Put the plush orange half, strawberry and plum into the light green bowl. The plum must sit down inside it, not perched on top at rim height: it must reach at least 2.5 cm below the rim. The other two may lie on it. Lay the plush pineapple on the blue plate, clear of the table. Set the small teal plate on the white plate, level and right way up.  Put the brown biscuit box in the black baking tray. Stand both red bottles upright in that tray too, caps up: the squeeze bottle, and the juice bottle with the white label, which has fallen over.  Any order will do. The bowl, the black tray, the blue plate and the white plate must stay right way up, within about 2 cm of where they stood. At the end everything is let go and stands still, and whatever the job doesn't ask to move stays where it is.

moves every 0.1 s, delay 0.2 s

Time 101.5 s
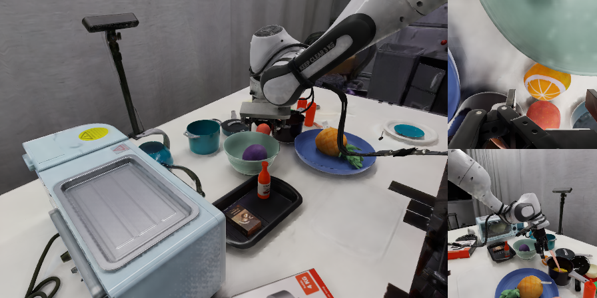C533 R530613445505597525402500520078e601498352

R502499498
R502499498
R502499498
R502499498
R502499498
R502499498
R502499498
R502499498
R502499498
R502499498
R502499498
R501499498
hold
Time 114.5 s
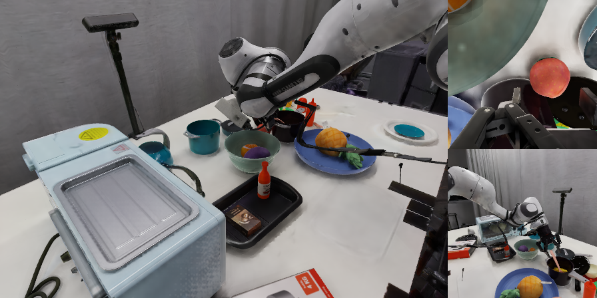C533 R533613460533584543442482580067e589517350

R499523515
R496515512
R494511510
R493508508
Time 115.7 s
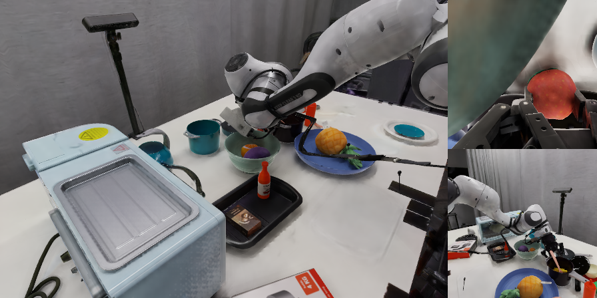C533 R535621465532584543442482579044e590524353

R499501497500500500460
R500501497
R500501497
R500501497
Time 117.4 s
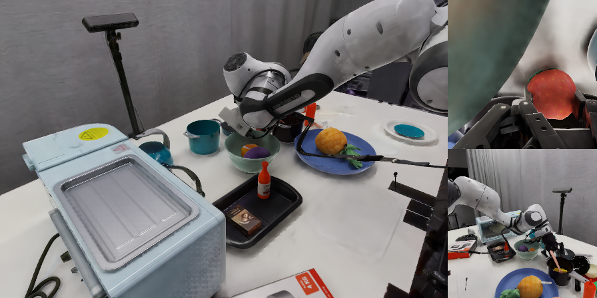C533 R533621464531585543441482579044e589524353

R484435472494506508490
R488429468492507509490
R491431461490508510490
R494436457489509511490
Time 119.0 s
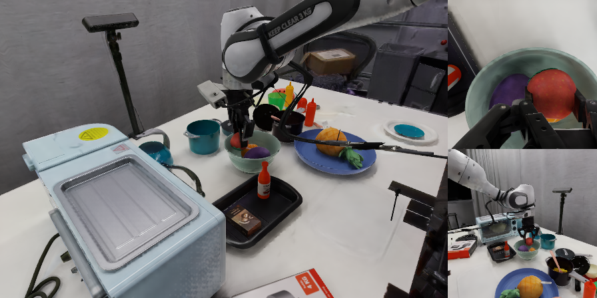C533 R509605417502600500465501594044e595499344

R503505508501503501490
R503501507
R503497507
R503496507
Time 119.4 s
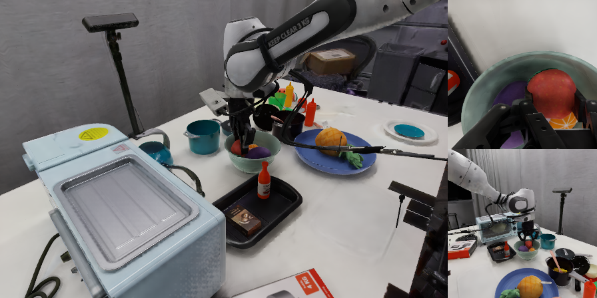C533 R510609417501600499467501594044e594500345

R503495508501502501520
R503495508501502501520
R503495507501502501520
R503496504501502500513
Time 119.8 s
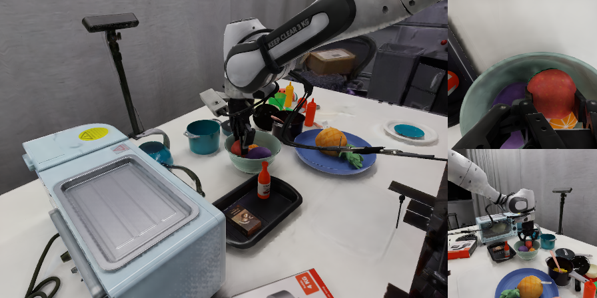C533 R510610417501600499467501594047e594500345

R502496501
R501496499
R500496499
R501497499
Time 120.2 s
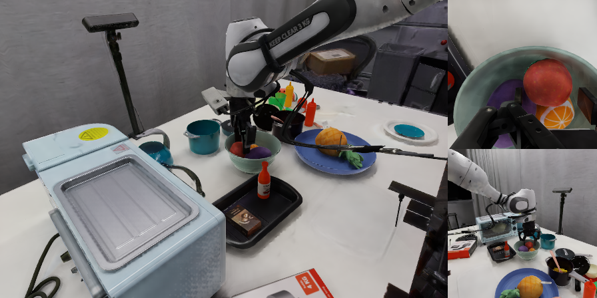C533 R510609419500600500469501595064e595500345

R502498500
R503500500
R503500500
R503501499
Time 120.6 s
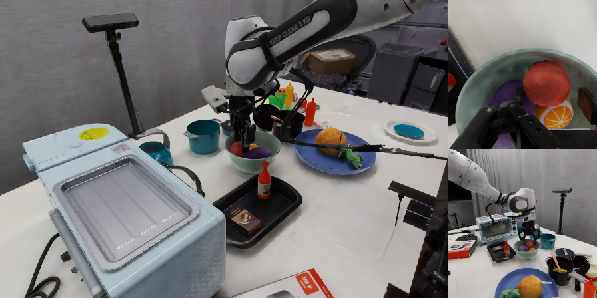C533 R510608419500600500469500595064e595500345

R502500499
hold
hold
hold
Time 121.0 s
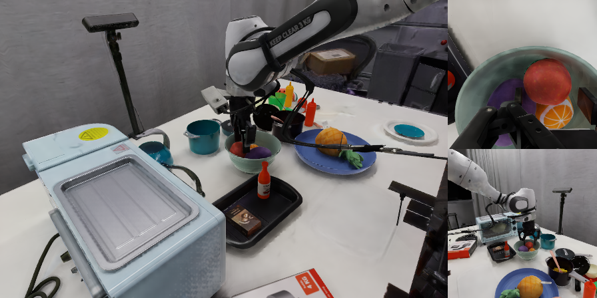C533 R510609419500600500469500595064e595500345

R501489500
R501479500
R510468509
R519462517
R535464534
R548469547
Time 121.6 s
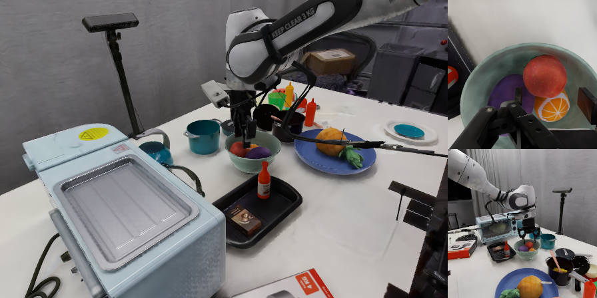C533 R511603420500600501469500595064e597498345

R557478556
R561484559
R560490558498498499500
R558492556498498500500
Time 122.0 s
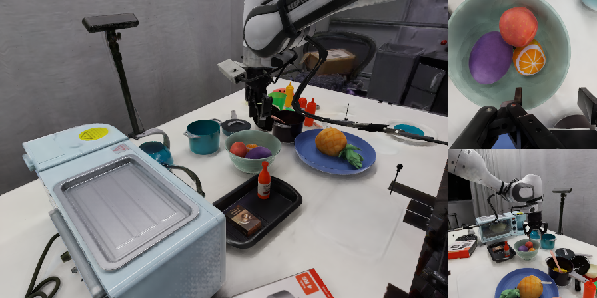C533 R524593433501600501471499596064e603493348

R554494555498497500500
R552494557498497501500
R551495558498497501500
R550498561498497502500
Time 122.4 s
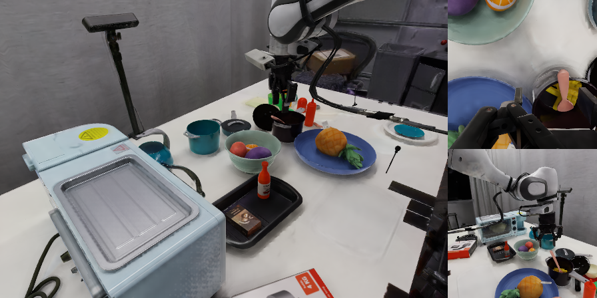C533 R545590450502600501472500596064e609493354

R549502562498497502500
R548505563499497502500
R545508561499497503500
R541509558499497503500
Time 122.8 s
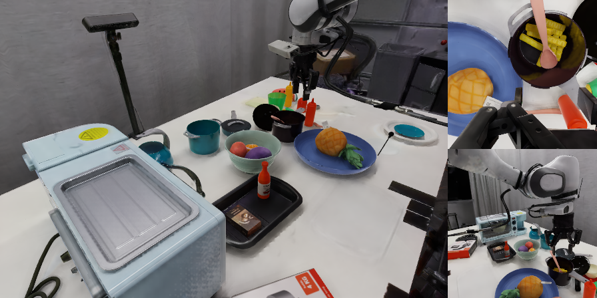C533 R567587468503600500472501596064e616496362

R531514550499496503500
R523518543500496503500
R509522530500496502500
R498525520500496502500
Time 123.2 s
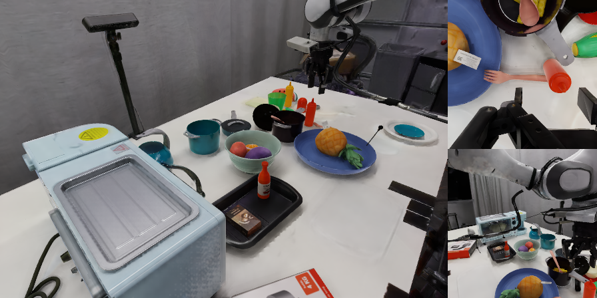C533 R581588480502600500472501596064e620501368

R491519512499496502500
R489513510500497502500
R490507509500497503500
R490505508500497503500
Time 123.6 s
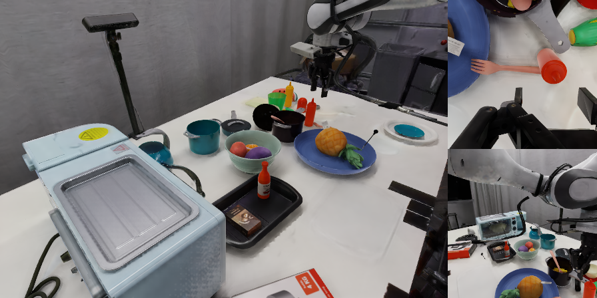C533 R585594484503600500471501596064e622507372

R491504508500497503500
R491505507500497503500
R493504508500498502500
R496500508
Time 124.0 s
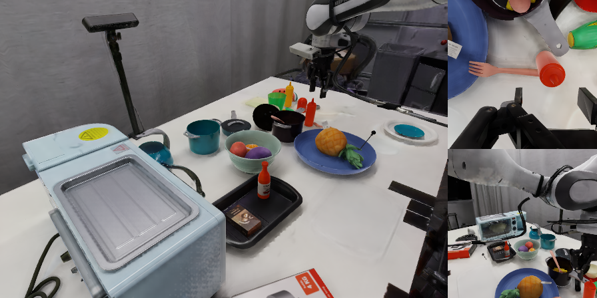C533 R583594485502600500470501595064e621508373

R498496508
R499493506
R499493503
R500495501
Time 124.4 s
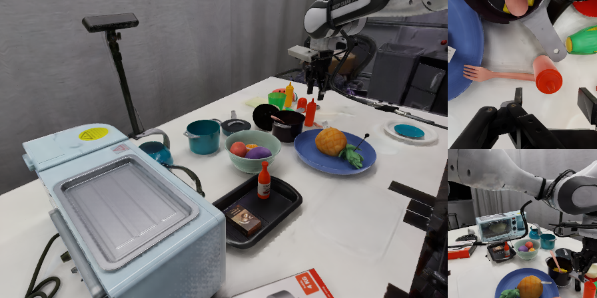C533 R582596486500600499469501595064e621511374

hold
hold
R501502498
R501502498
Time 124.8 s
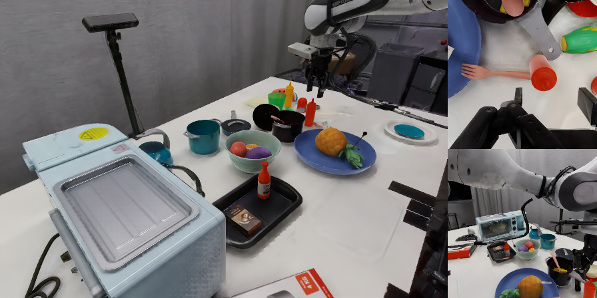C533 R582595487500600500469500595064e621511374

R501501498
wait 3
R500509499
R500518499
R500526499
R499531501
R497531502
R496527502
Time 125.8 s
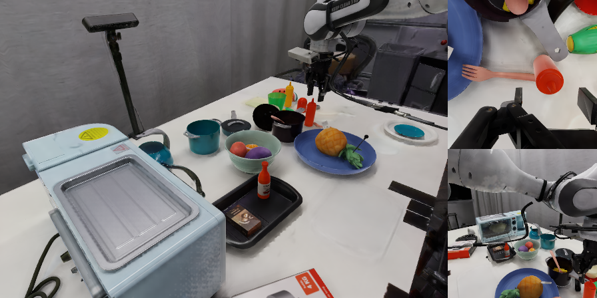C533 R583599486501600499469502595064e621512374

R495521503
R494515503
R494508502
R493504502
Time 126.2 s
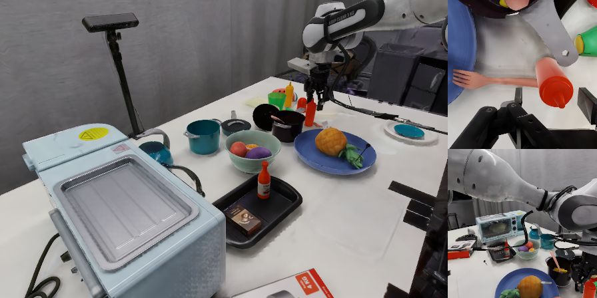C533 R584607486501600498469502595064e620515375

R493501502
R493501502
R494501502502499501460
R494501502502499501460
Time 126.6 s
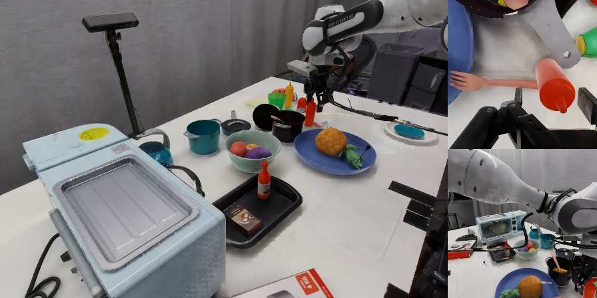C533 R584609486501600498470502595064e620516376

R495501501501499501460
R497500500500499500460
R499500500500499500460
R500500500500500500466
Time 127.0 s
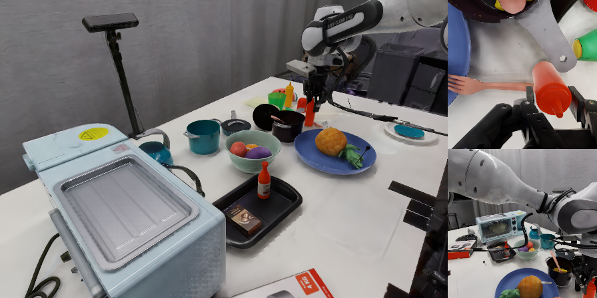C533 R582609486500600500469501595038e620516375

R500500500500500500467
R500500500500500500467
hold
hold
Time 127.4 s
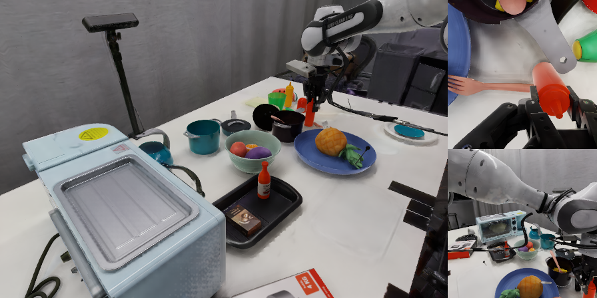C533 R582609486500600500469500595033e620515375

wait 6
R502489500
R505478499500499500490
R508459490500494501490
R512443479499490502490
R514438460498487502490
R515438443498485503490
R512446426497483503490
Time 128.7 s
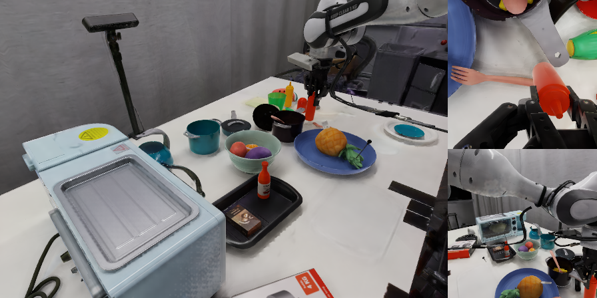C533 R583598486498600501461498592033e622507372

R511454415498482502490
R507464405499482502490
R505471401499481502490
R502479398500481502490
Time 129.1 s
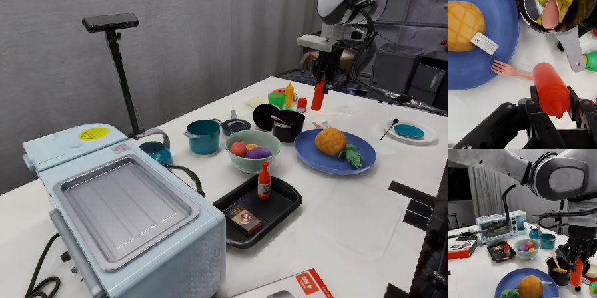C533 R583585472494600499448497585033e625490362

R500484398501481502490
R496492399501482502490
R493497401502482501490
R489503404502482501490
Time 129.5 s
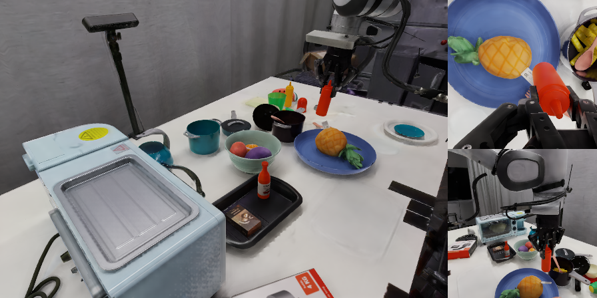C533 R578579446491600497433496574033e631473345

R486506408502482501490
R482509412503483501490
R478511416503483501490
R474513421503483501490
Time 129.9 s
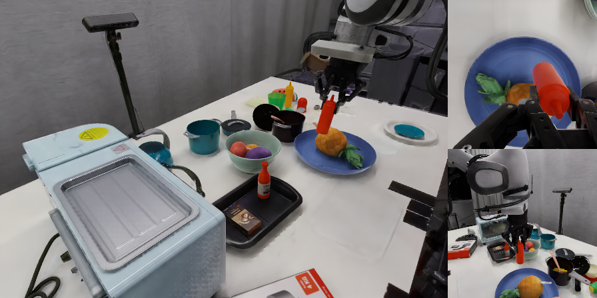C533 R569581415489599495419494558033e636465329

R470513424503482501490
R464513429503481500490
R459513434504481500490
R451512442504480498490
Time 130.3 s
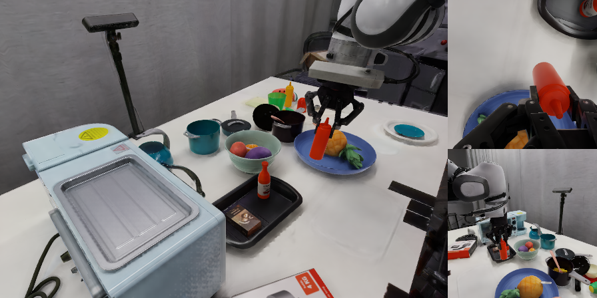C533 R559586394489599495410493543033e637463321

R445511449505478497490
R439513461505478495490
R433516472504479494490
R440526486504481493490
